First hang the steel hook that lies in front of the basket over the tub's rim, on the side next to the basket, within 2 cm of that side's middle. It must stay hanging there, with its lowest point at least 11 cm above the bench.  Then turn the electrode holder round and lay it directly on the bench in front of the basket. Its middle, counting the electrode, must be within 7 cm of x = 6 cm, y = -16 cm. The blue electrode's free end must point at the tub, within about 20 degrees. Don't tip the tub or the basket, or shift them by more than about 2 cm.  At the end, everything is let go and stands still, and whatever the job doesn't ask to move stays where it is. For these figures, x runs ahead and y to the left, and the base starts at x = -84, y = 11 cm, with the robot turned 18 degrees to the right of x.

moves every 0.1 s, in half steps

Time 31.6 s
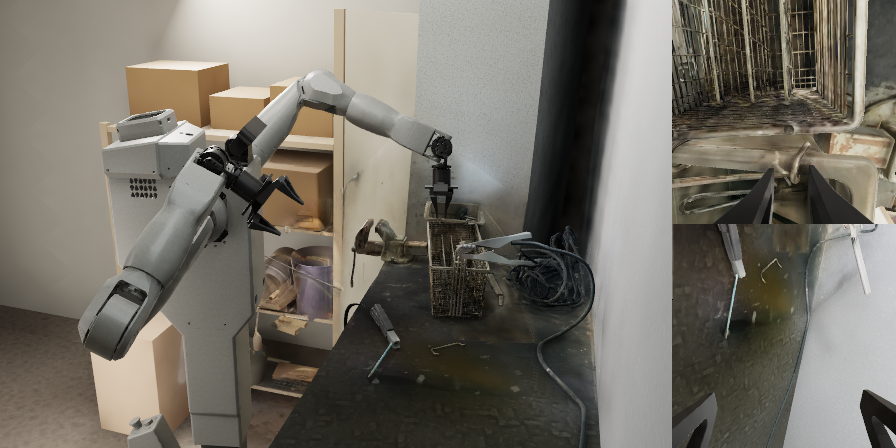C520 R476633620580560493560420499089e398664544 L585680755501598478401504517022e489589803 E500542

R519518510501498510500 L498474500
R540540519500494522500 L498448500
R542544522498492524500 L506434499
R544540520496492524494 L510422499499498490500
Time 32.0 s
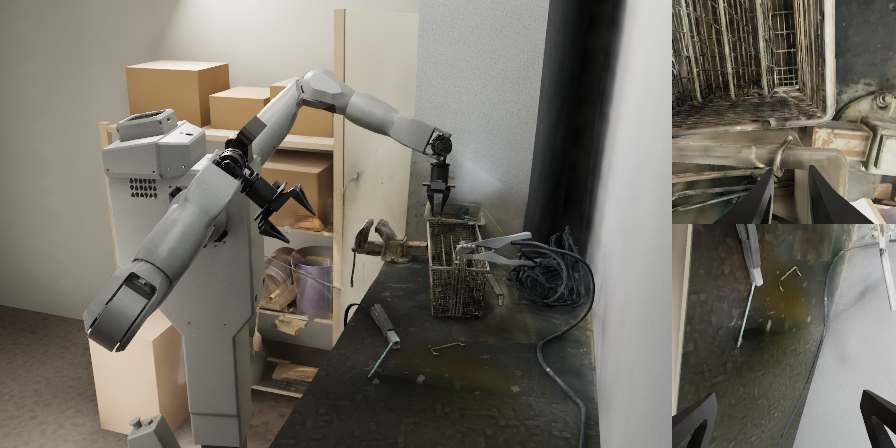C520 R482640622572569495569428502088e401659544 L582677757495598479402499518022e488588803 E500542

R544546524498492526494 L506412499499498490500
R542542522498494524500 L502418498497498490500
R540542523498494524500 L482434504497498492500e460478530
R546544522498492526500 L463444509497498492500e450478543
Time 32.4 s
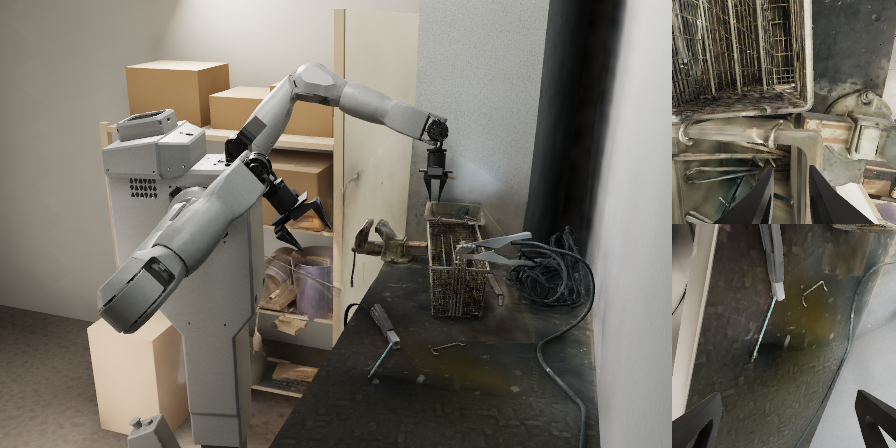C520 R491649627560580498580440505083e408650543 L578667756497598479401500517022e482583805 E500542

R544540520498492524500 L459450516497498492500
R540542521498492522493 L458452520497498492500
R540542523498492522493 L451452514497500492500
R542542522498492524500 L445454515497500492500
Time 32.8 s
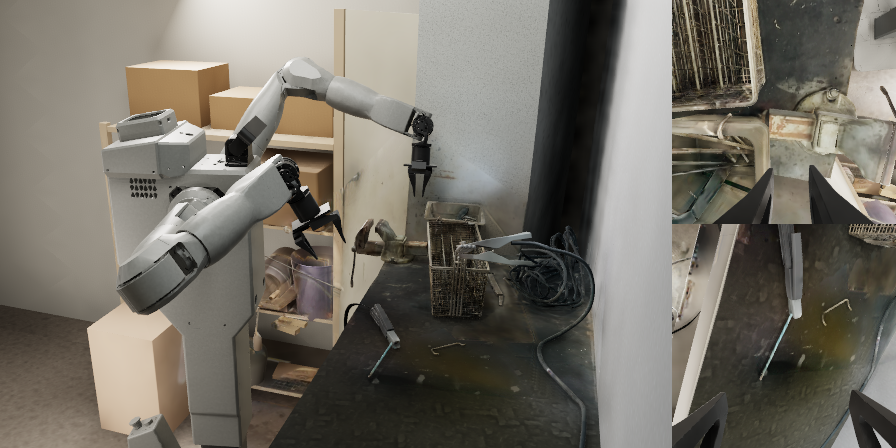C520 R500657630547588500588453510076e417641544 L565663760495598479402499517022e472580813 E500542

R525526514497496516500 L471462511499498490500
R525526514497496516500 L471462511497498490500e453496538
R534534517498494520500 L459462514497500492500e446500547
R544542522498492524500e554432521 L441462517495500494500
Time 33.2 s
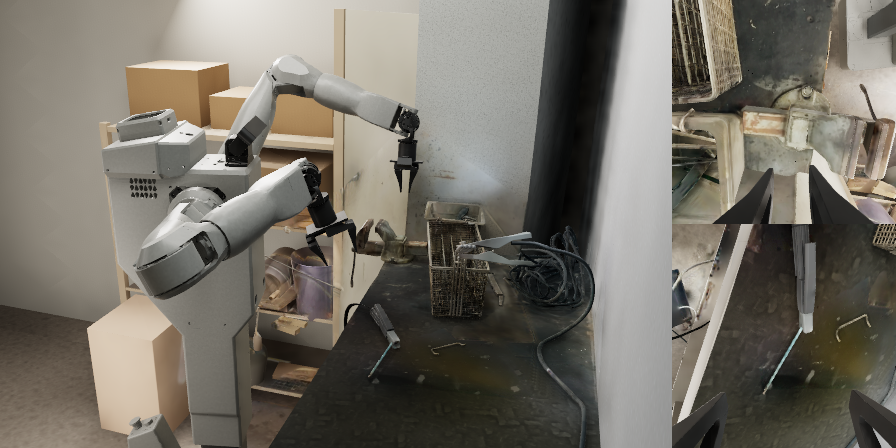C520 R506665633535594500593466513076e426634546 L555661763495598479402499518022e463579820 E500542

R527530516497494516500e532442517 L471462513497498490500
R531520515497494514493e536438521 L473458508499498490500
R542516520497494516493 L457460512499500492500
R548532522498494520500 L441462515497500492500e430508548
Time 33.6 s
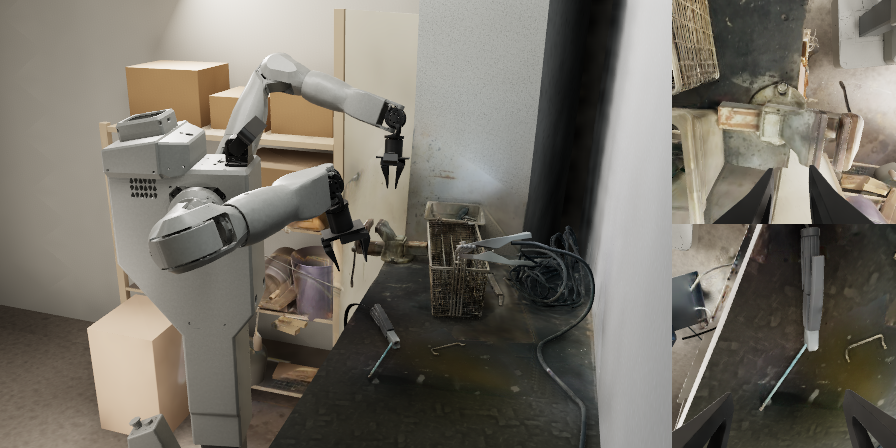C520 R513670637523597501596477517068e434625550 L544658766495598480402499518022e454579825 E500542

R525530514499496516500 L469462511497498490500e451510538
R523534512497496516500e539454527 L471462511495498490500
R532536517500494518500e547444536 L457466516499498492500
R548534522496492520500 L441464515499500492500
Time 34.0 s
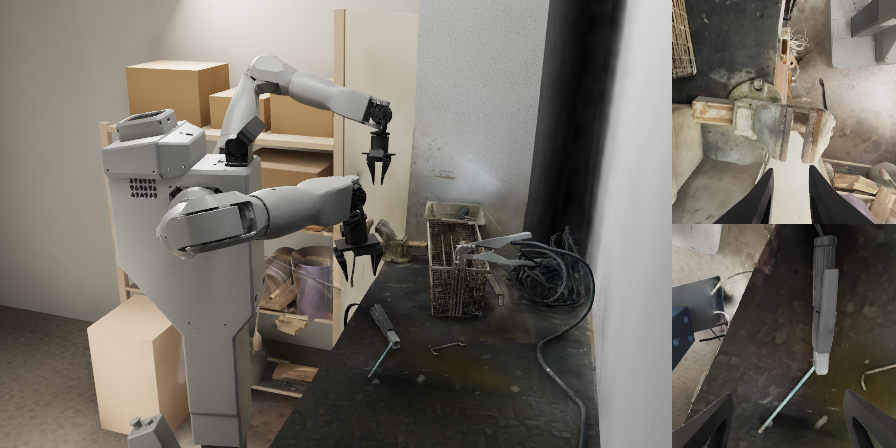C520 R519679639510599501597490521068e443618555 L533656769495598480401499517022e444581832 E500542

R532516517497494510500 L470460507497500490500
R525532514499498508496 L470460507497500490500e453516530
R525544516501498510500e541470533 L457464514497498492500e443522537
R534552517499498512500e550462542 L447466516495498492500
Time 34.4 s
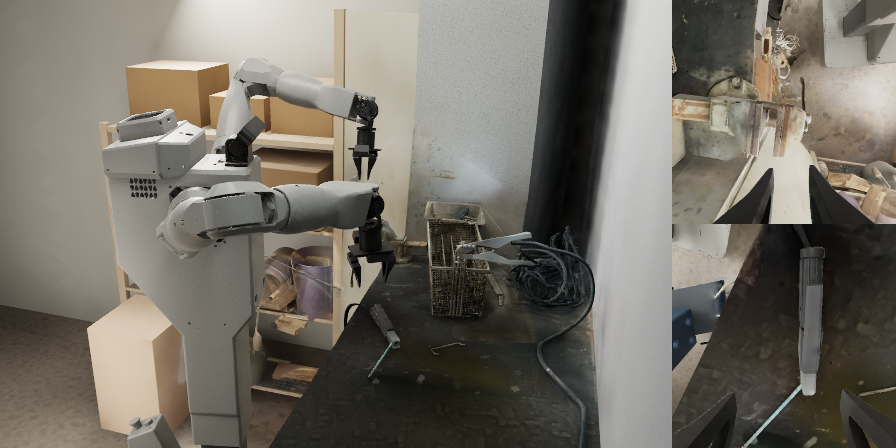C520 R525687642503600501597497523065e453614561 L523653772495598479401499516022e434584838 E500542

R523530514497496506500 L473462508497500490500
R521516516 L496468502499500490500
R517524511e522478522 L508478499499500492500
R515530507e522472526 L512484499499498492500
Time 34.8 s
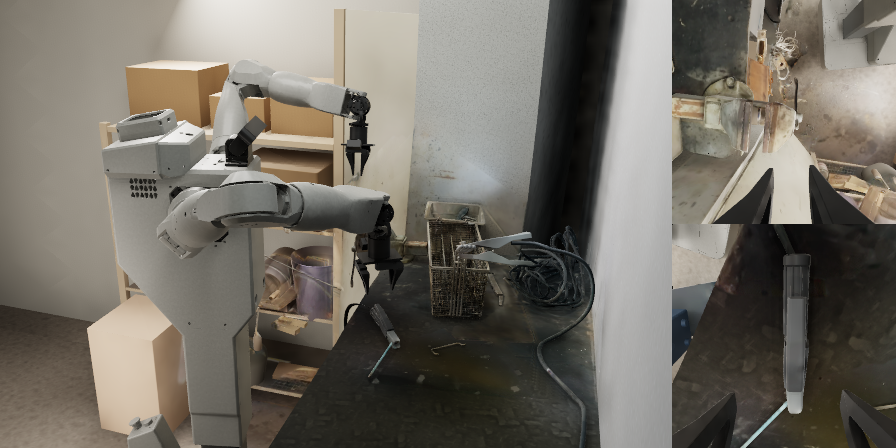C520 R529693644502600501597498524065e459610566 L519650773497598478401501517022e428586840 E500542

R511522507 L512484499499498492500
R513506513 L512482499499498492500
R511508507 L512482501500498494500
R506514503e512472523 L510486501
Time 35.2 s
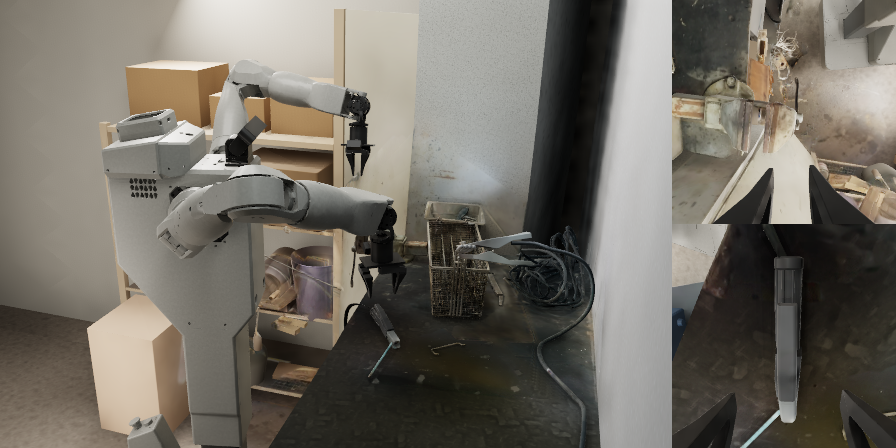C520 R531695646502600501597498525065e462608569 L519650773498598478401501516022e428586840 E500542

R506514503e512466527 L506490502
R508504505 L504492500
R513496511 L502492500
R506502503 L502496500
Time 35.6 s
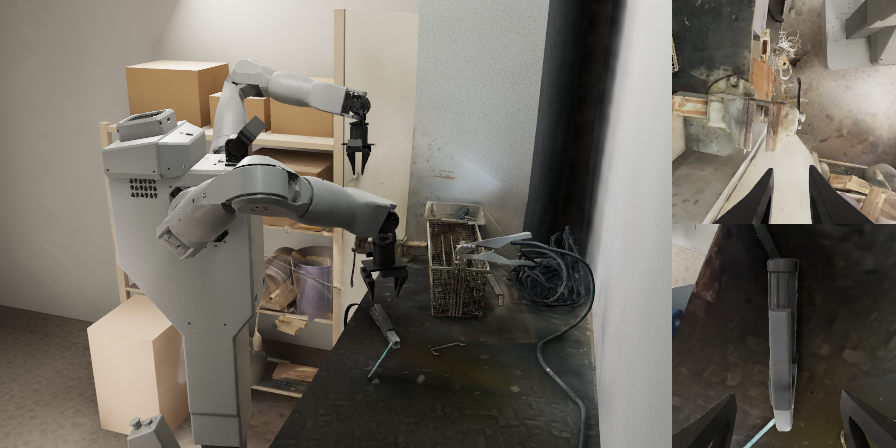C520 R533697647502600500597498525065e463604572 L520650773498598478401502516022e428586840 E500542

Re505486512 L502496500
Re503486510
hold
R502492504
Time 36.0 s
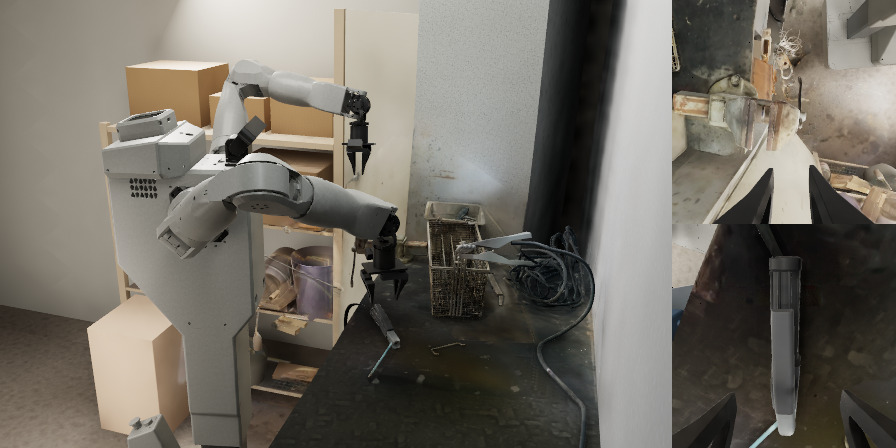C520 R532698646501600500597499525065e464603573 L520650773499598478401502516022e428586840 E500542

R500494502
hold
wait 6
R500528498498500502494
R500558498498500502494
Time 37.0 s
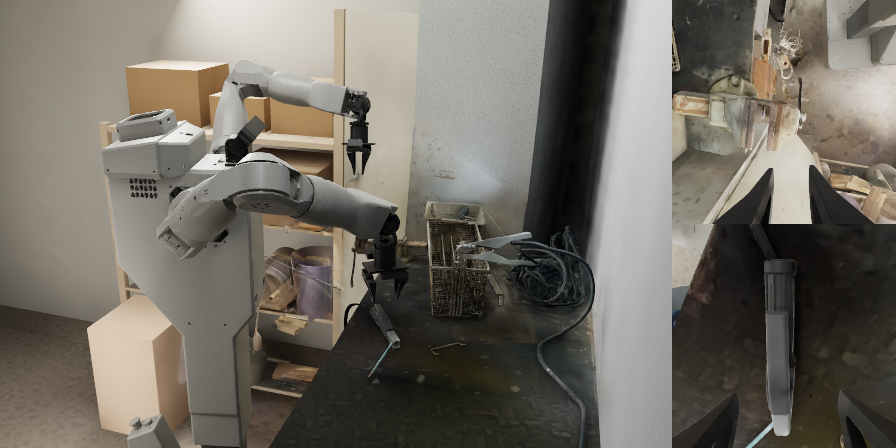C520 R533700647502600501597498525060e464603574 L520650773499598478401502516022e428586840 E500542

R498558496
R491564493498500504494e521500514
R498564496500500500494e524496520
R498542502
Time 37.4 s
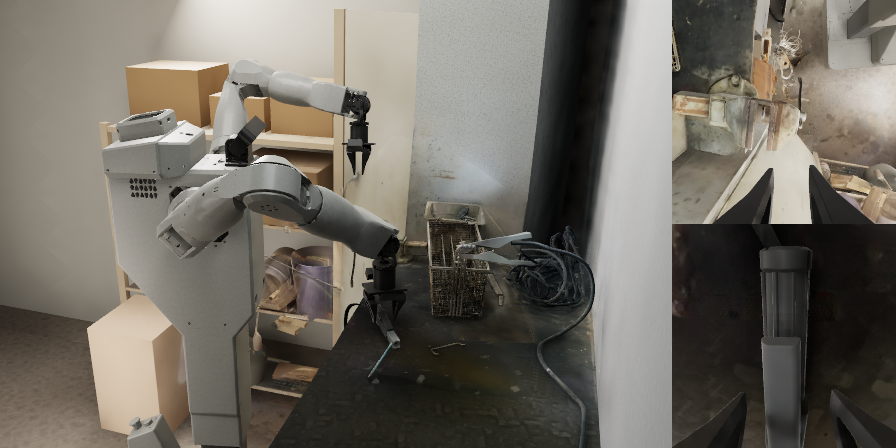C520 R533713645501600499597499524052e469605576 L520650773499598478401502516022e428586840 E500542

R498524504
R498522500e514486519
R498514498e512482519
R498504498
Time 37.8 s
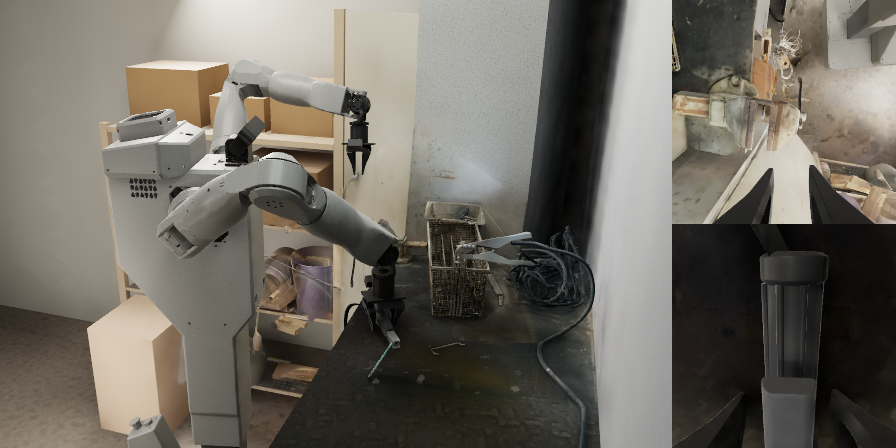C520 R532718646501600500597499525052e471604579 L520650773499598478401502516022e428586840 E500542

R502492504500500500460
R502496500500500500460
R500498498500500500463
R500498498500500500474
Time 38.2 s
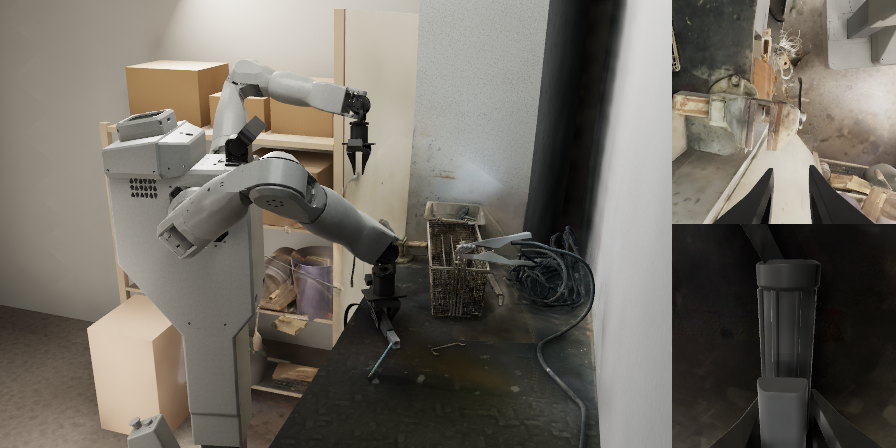C520 R533718646501600500597499525027e471604579 L520650773499598478401502516022e428586840 E500542

R500496500500500500474
R500496500500500500474
R500480500
R500462500
R504434500
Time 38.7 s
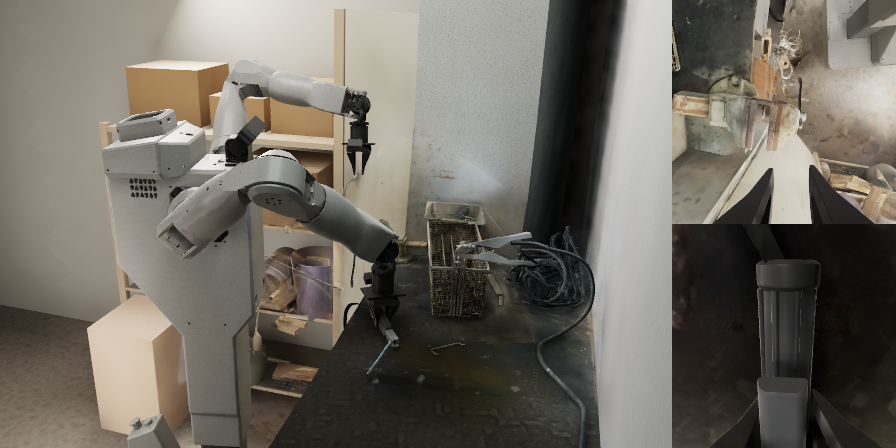C520 R531715645499600499597501525027e470602579 L520650773499598478401502516022e428586840 E500542

R508410503e467444509
R508432503e475456508
R508464503
R502490506
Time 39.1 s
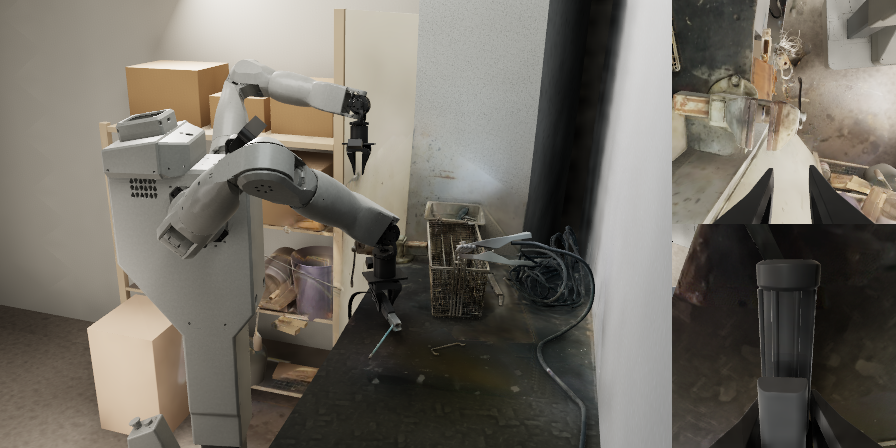C520 R533705645501600500597499524027e466597579 L520650773499598478401502516023e428586840 E500542

hold
R500494502
R502492504
R502492504
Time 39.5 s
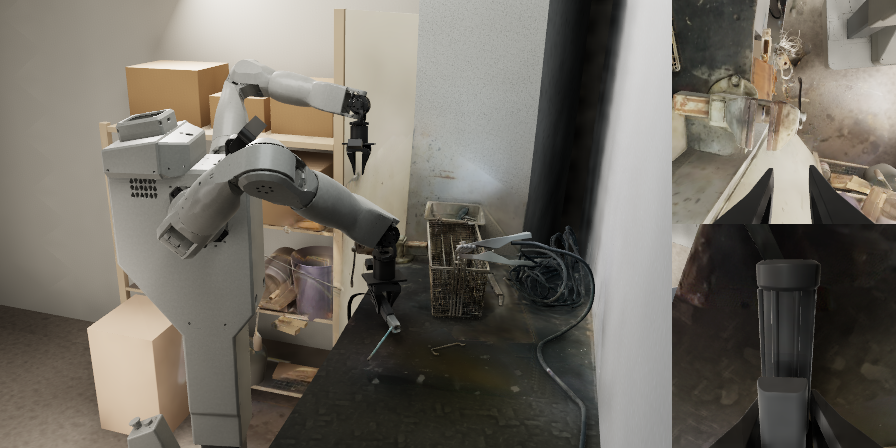C520 R532706645501600500597500524027e466597579 L520650773499598478401502516023e428586840 E500542

R502492502
R502494502
R502496500
R500496500
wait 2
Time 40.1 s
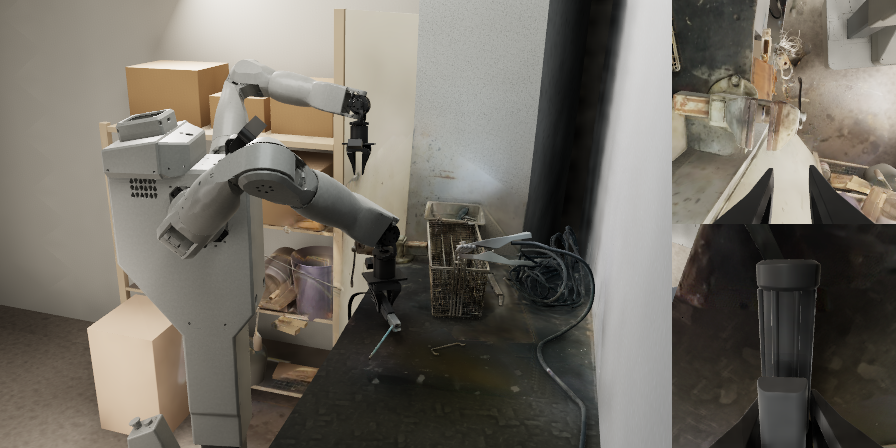C520 R533705646501600500597499525027e465596580 L520650773499598478401502516023e428586840 E500542

R500464502500484500490
R500432504500468500490
R503420508500462498490
R503426512500462496490
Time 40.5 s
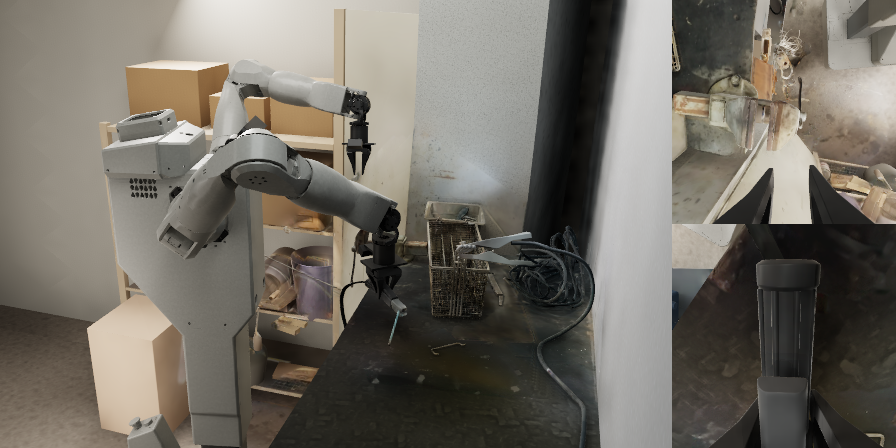C520 R532694647500600501589500545027e462592580 L520650773499598478401502516023e428586840 E500542

R487448513500464498490
R475460514500464500490
R455470520500462500490
R444476523502462498490e472502474
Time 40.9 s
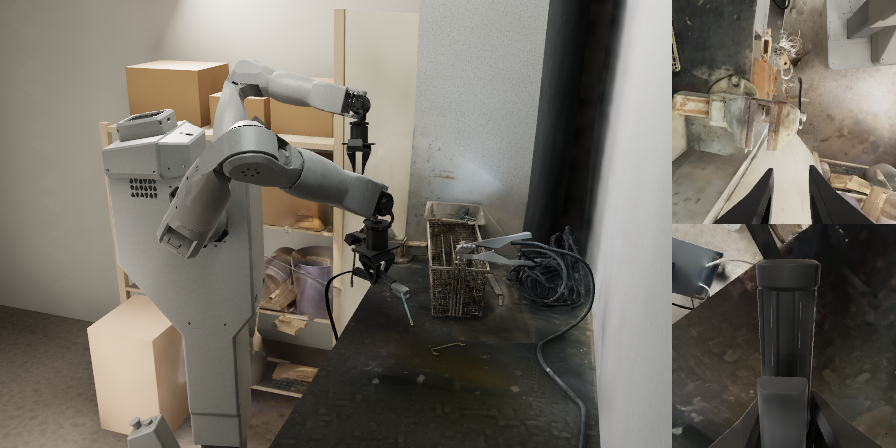C520 R526687651501600500574499568027e458589580 L520650773499598478401502516023e428586840 E500542

R436486521504462498490e469512466
R432494522506464498490
R435498519506464496490
R436494525505462494490
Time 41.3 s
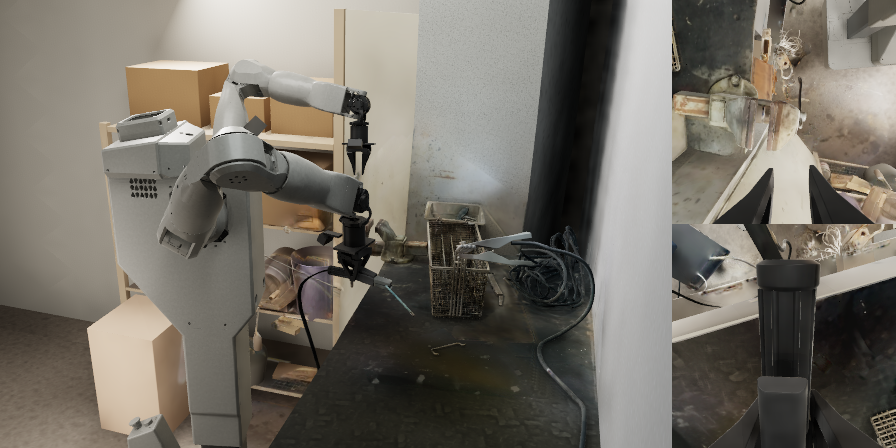C520 R513687656503600503552496585027e452591574 L520650773499598478401502516023e428586840 E500542

R442494525507464491490
R444496525507464491490e473522466
R450496524507464491490e477526468
R452498524507464491490
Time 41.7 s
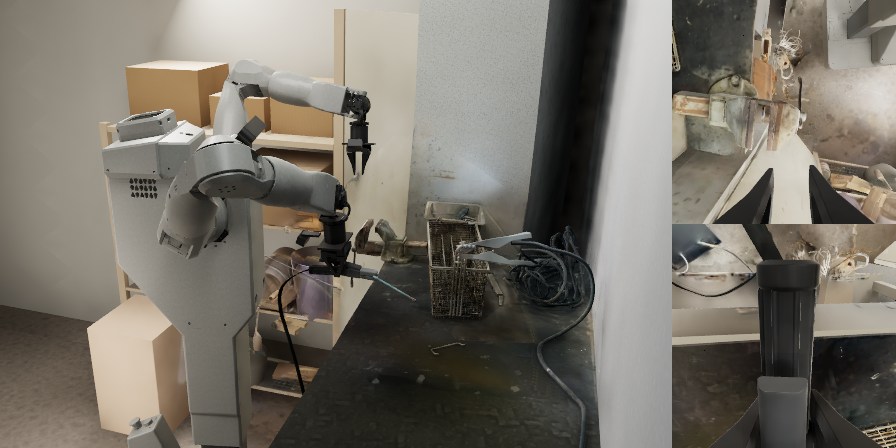C520 R502686661508599508527490596027e447594569 L520650773499598478401502516023e428586840 E500542

R458500522507464491490
R462498521505464492490
R470496523505464490490
R472496522503464490490
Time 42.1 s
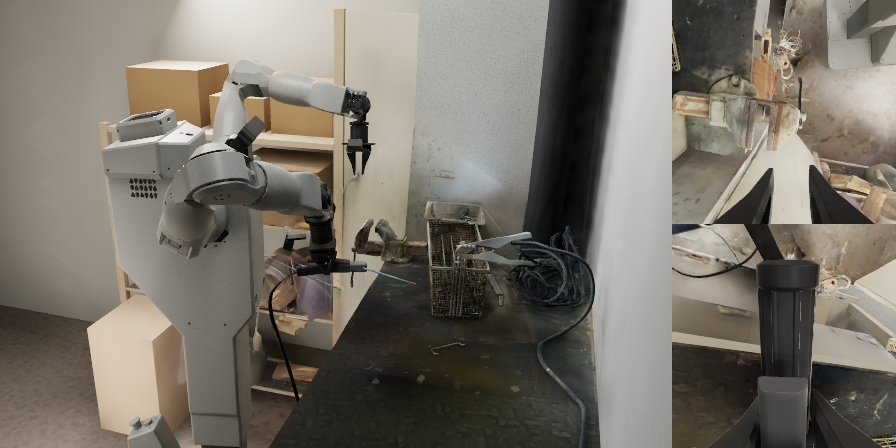C520 R495686666512598513500487599027e445597566 L520650773499598478401502516023e428586840 E500542

R478498522503464490490
R482500520503464490490e505524486
R489502517501464492490e511524487
R493502517500464494490
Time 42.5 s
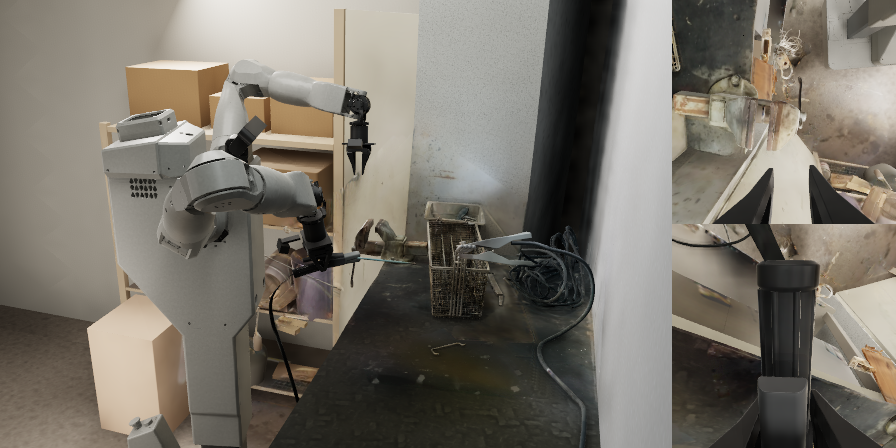C520 R492686670515597517472487595027e446600564 L520650773499598478401502516023e428586840 E500542

R501502516498464494490
R505500518497464492490
R515502515495466492490
R521502512494466495490
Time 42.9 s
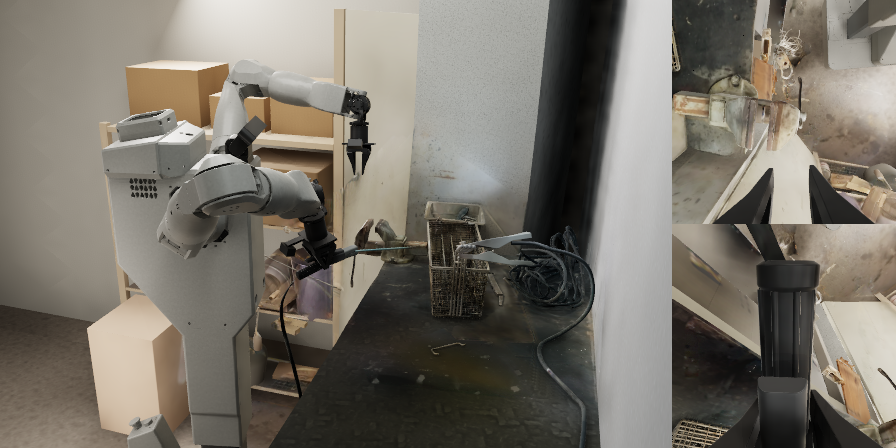C520 R494686673516597519447492585027e450603565 L520650773499598478401502516023e428586840 E500542

R527502512494464495490
R531502511496464494490
R539504509496464494490
R543504507494464495490e527500514
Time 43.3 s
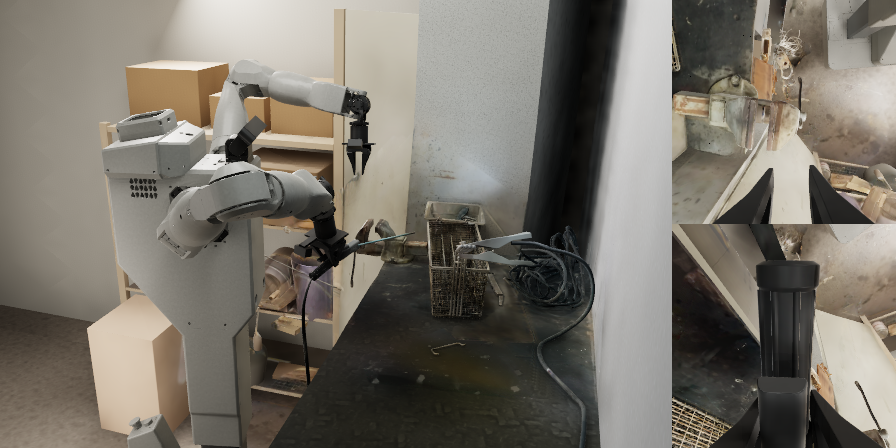C520 R500686676515597519426498567027e456605567 L520650773499598478401502516023e428586840 E500542

R550504504494466495490e511446537
R556498503493464491490
R566486503491462489490
R572490498491464491490e518452545
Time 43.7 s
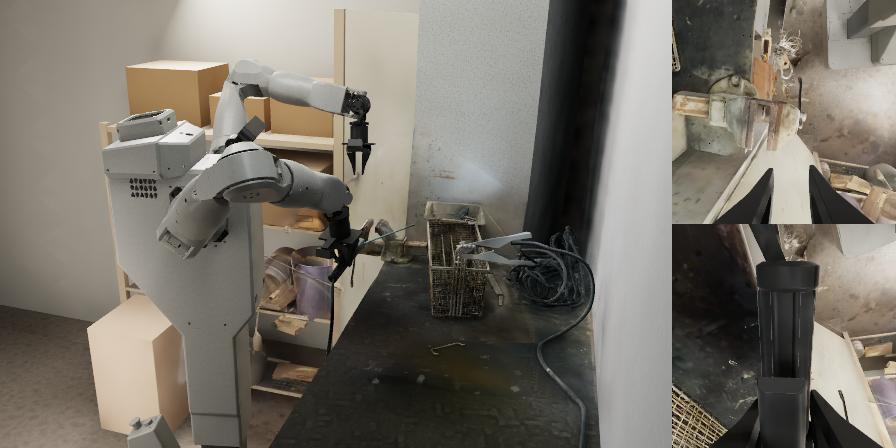C520 R510686677513597519411503545027e459597574 L520650773499598478401502516023e428586840 E500542

R576496494487464493490e526464544
R578496496488462495490
R580498493488464497490
R583504489488468497490e528440578
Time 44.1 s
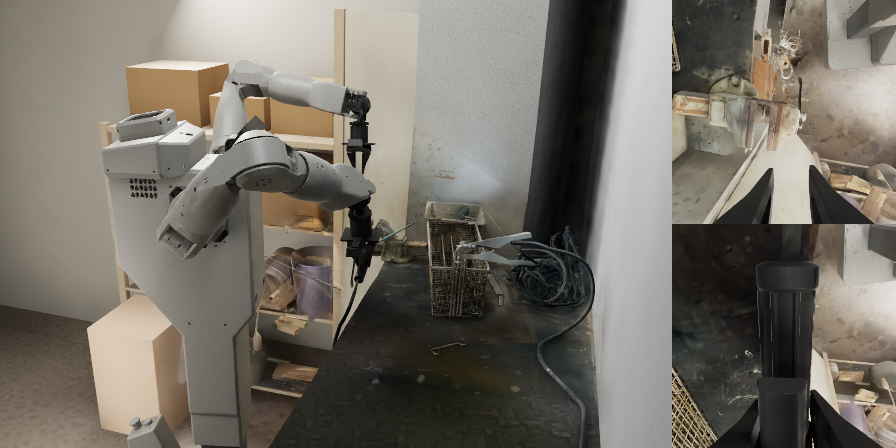C520 R523687675508599515402505521027e464592582 L520650773499598478401502516023e428586840 E500542

R562500493490480497490e512428577
R562500495488476497490e519430589
R578500498486470497490
R574506492488478497490
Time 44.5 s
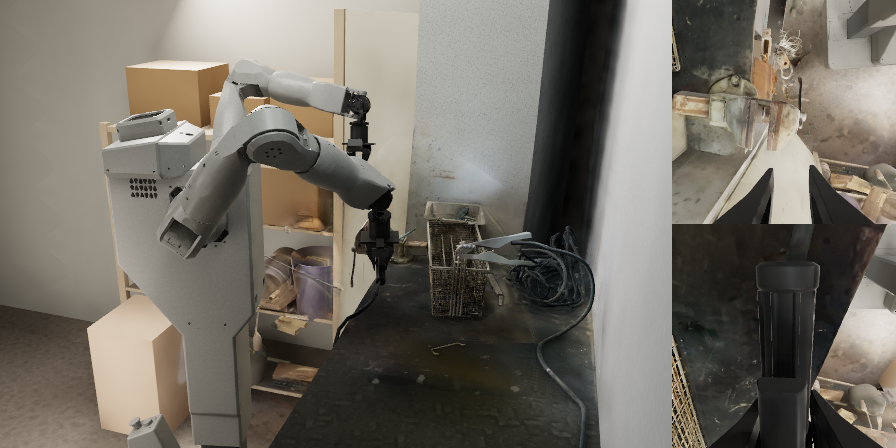C520 R534689674504600509400504504027e469582597 L520650773499598478401502516023e428586840 E500542

R548536494488490501490
R528560494486496505490e544492567
R525568492487498507490e546492576
R516568499488498505490
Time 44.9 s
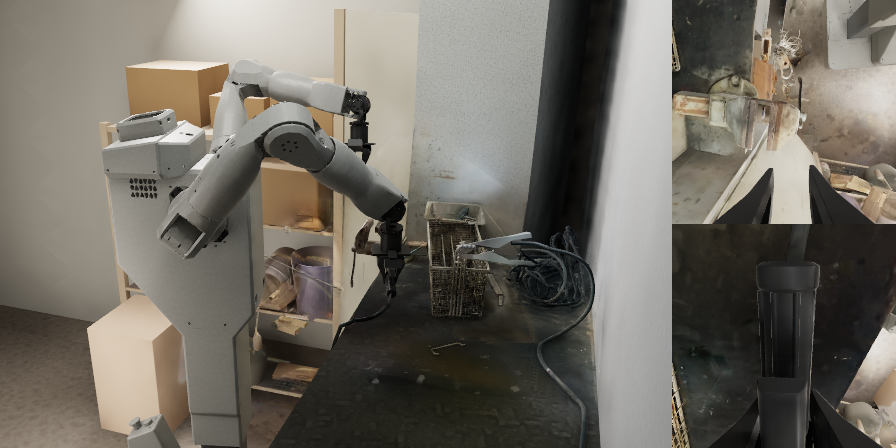C520 R539699673500600501400500501027e477583607 L520650773499598478401502516023e428586840 E500542

R508564503
R502556498
R503546494e520504526
R503530494e513492533
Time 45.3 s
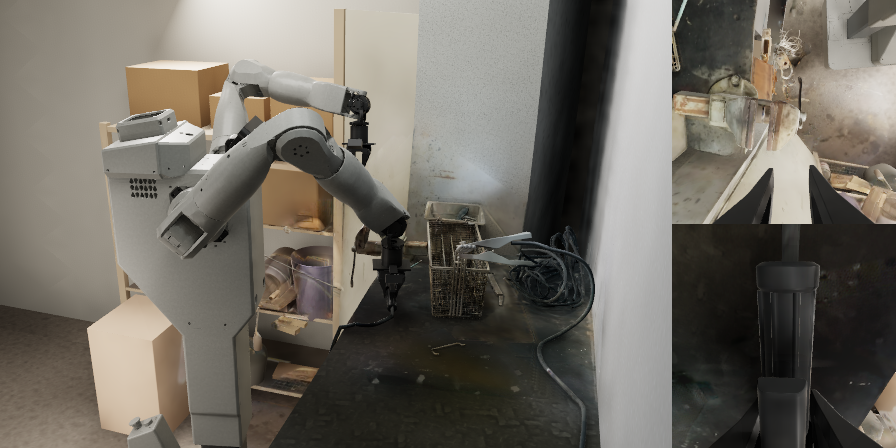C520 R539710673499600500400499502027e482586612 L520650773499598478401502516023e428586840 E500542

R504520502
R504514506
R506518498
R505518494e508496521
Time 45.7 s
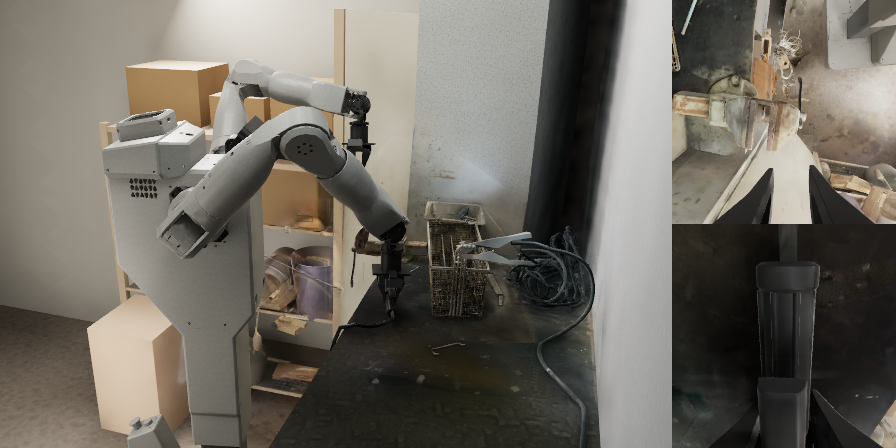C520 R539713674499600500400499501027e484586616 L520650773499598478401502516023e428586840 E500542

R506516496e508492527
R506514500
R504512502
R506510498
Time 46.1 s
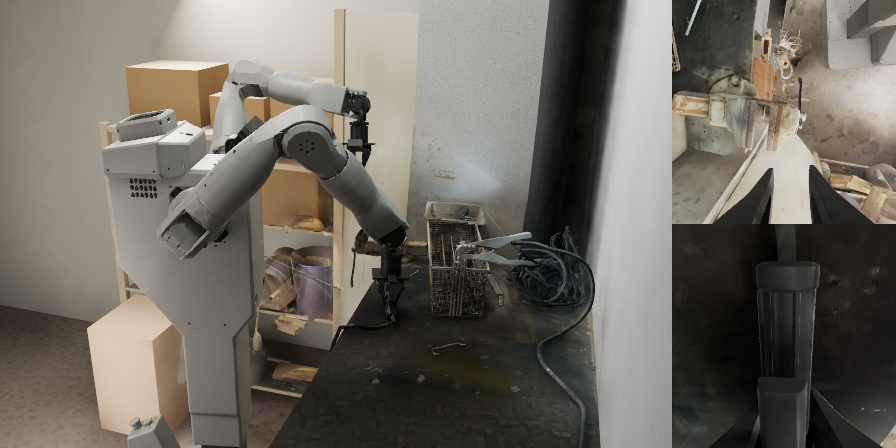C520 R539716674499600500400499501027e485585619 L520650773499598478401502516023e428586840 E500542

R506506496e503494516
R506502496e501492516
R506496500
R506496500
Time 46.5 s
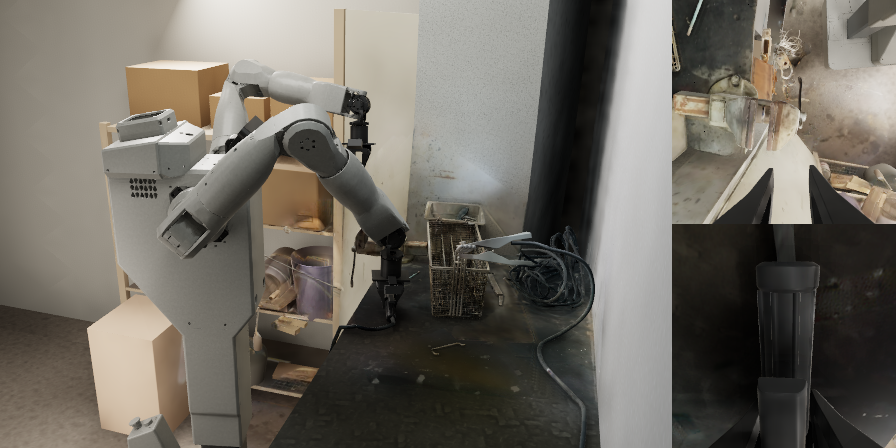C520 R538717673498600500400498501027e485585620 L520650773499598478401502516023e428586840 E500542

R508496497
R508496497
R506498498
R504498498
R504498498
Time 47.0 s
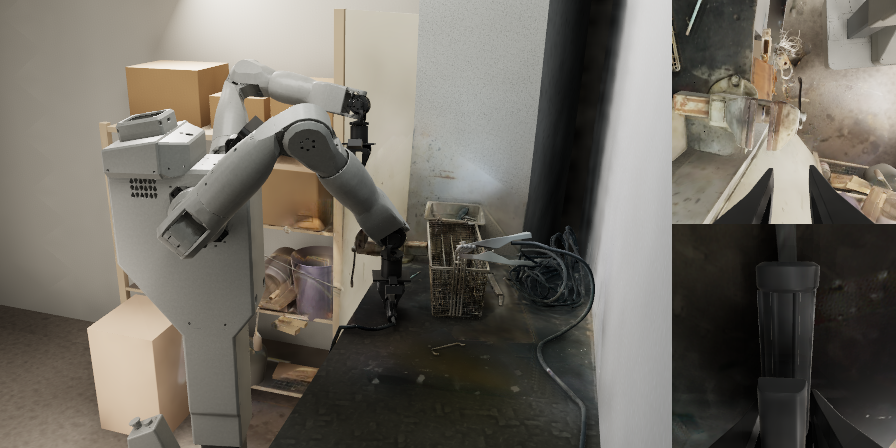C520 R539717673499600500400499501027e485585620 L520650773499598478401502516023e428586840 E500542

R502496500
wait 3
R500498500500500500532
R500498500500500500532
R498498500500500502528
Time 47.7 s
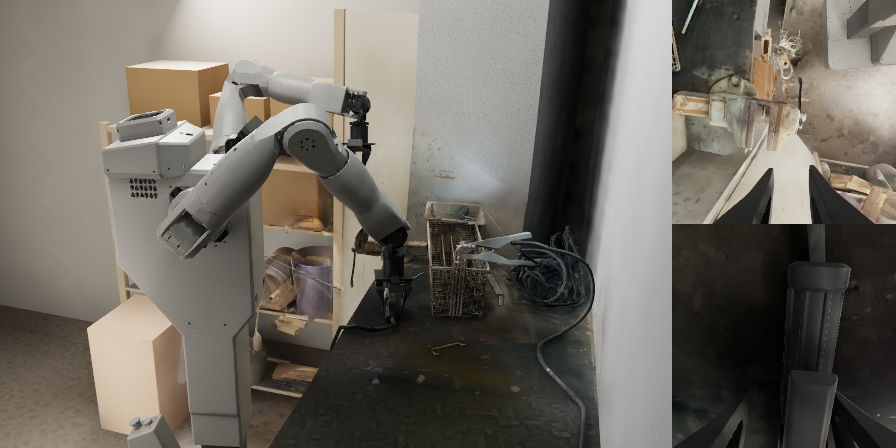C520 R541717673502600500400502501054e485585620 L520650773499598478401502516023e428586840 E500542

R488500501498500506508
R490502501
R494502498
R496500498
